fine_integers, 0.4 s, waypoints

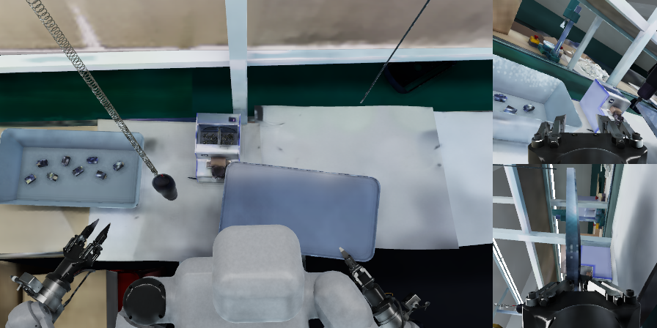R 121 -276 115, 81 57 13, 15 1 -99, 8. L 200 366 167, 82 -51 -25, -34 -79 51, 45. Camera -7 -13 1654, 24 -1 -97, -2 -100 0
12086,-27613,11511,-13532,6344,-8459,770,19958,36639,16660,20697,10,13677,4543

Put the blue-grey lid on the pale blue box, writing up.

21554,-14946,13785,-13994,3716,-8989,56,14853,29441,15722,16477,3480,13258,4524
